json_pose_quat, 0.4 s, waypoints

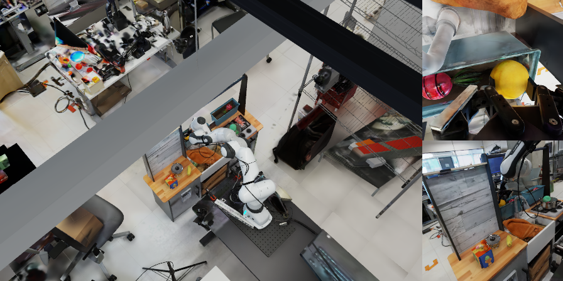R 815 -39 345, 35 14 -92, 10 98 19, 50. Camera -612 942 3153, 39 -34 -86, -64 -76 1
{"arm": {"position": [0.815, -0.039, 0.345], "rotation": [0.175, 0.068, 0.978, 0.086], "gripper": 0.050}}

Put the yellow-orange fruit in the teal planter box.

{"arm": {"position": [0.822, -0.046, 0.329], "rotation": [0.180, 0.063, 0.979, 0.072], "gripper": 0.010}}
